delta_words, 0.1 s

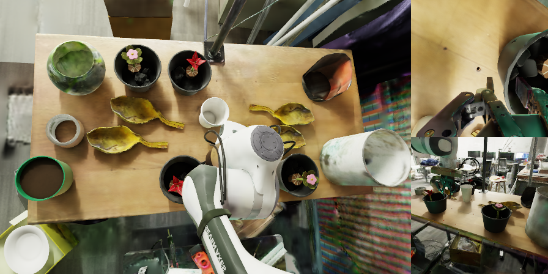R 153 748 35, -14 99 -9, -84 -16 -52, 30. Camera 842, 20 97 16, 98 -21 0

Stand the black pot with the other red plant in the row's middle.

R left 3 down 12 tipaway 0 open 1
